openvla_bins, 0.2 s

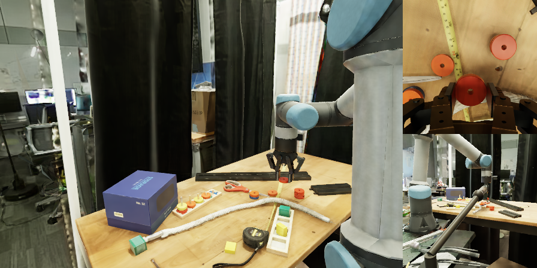R 309 159 848, 5 97 24, 81 10 -57, 33. Camera 466, -5 -97 -24

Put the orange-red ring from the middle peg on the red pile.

133 128 128 128 128 128 46
